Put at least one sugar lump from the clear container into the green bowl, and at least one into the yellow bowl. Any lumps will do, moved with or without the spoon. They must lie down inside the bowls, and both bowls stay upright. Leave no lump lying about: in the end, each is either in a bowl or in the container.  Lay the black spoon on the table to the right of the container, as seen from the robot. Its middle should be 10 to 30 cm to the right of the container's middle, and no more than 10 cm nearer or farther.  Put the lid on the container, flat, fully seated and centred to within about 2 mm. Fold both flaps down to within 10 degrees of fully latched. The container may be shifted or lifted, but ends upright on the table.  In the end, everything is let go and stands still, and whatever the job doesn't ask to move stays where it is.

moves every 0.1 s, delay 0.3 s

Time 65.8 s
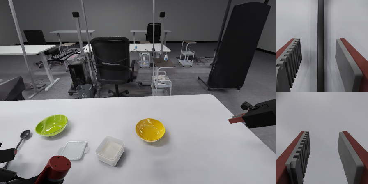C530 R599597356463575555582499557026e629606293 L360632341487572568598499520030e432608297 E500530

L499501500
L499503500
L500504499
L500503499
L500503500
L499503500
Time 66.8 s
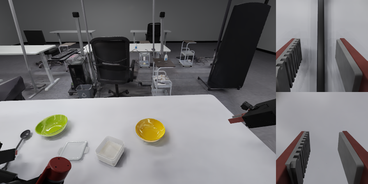C530 R599597356463575555582499557026e629606293 L360633341487571569598499520030e433609296 E500530

L500502500
L500503500
L500503500
L500503500
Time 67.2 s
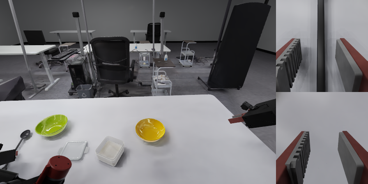C530 R599597356463575555582499557026e629606293 L360634341487571569598499520030e434608296 E500530

L500503500
hold
L500502500
L500503500e503496502
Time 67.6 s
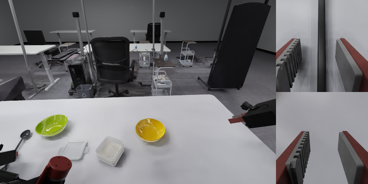C530 R599597356463575555582499557026e629606293 L360635341486571569598499520030e434608296 E500530

L500502500e502495503
hold
L500500500
L500499500
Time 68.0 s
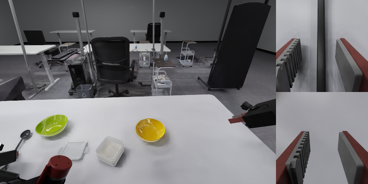C530 R599597356463575555582499557026e629606293 L360636341486570570598499520030e435608296 E500530

L500499499
hold
hold
L500499500
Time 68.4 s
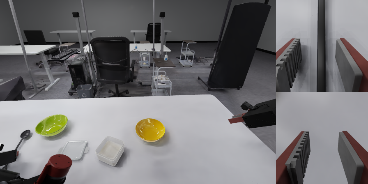C530 R599597356463575555582499557026e629606293 L360636342486571570598499520030e435607297 E500530

L500497500
L500498500500501500470
L500499500500501500470
L500499500500500500480
L500500500500500500492
L500500500500500500494
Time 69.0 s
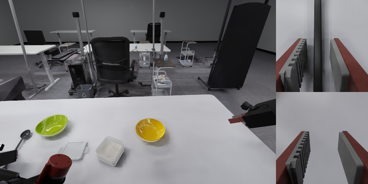C530 R599597356463575555582499557026e629606293 L361636341488571569598499519014e434607297 E500530

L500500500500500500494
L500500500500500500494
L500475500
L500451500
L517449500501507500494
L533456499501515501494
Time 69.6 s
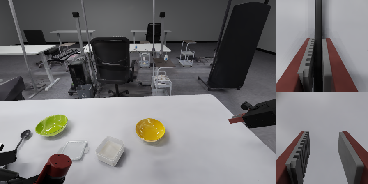C530 R599597356463575555582499557026e629606293 L361634341488572569598499519006e434606298 E500530

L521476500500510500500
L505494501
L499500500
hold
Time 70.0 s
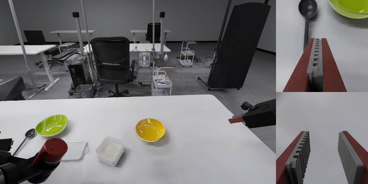C530 R599597356463575555582499557026e629606293 L369615341496571570600499506000e429597306 E500530

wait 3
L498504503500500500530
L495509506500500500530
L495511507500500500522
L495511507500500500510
